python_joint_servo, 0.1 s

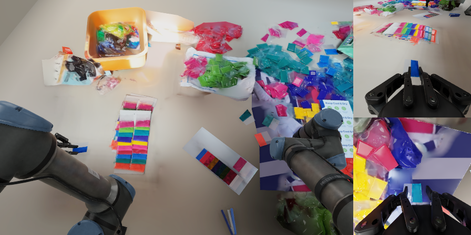R joints -81 -109 -117 -44 90 163, 528 -357 19, 0 0 -100, -43 90 0, 54. L joints -11 -109 -120 -83 63 154, 308 563 25, 32 -68 -66, -91 -42 0, 25. Camera 62 44 996, 46 11 -88, 23 -97 0
right.servo_j([-1.409, -1.902, -2.041, -0.765, 1.567, 2.844])
right.gripper.move(0.054)
left.servo_j([-0.196, -1.909, -2.093, -1.457, 1.105, 2.681])
left.gripper.move(0.025)

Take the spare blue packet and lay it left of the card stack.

right.servo_j([-1.410, -1.908, -2.046, -0.757, 1.567, 2.843])
left.servo_j([-0.196, -1.914, -2.097, -1.450, 1.106, 2.682])
left.gripper.move(0.000)
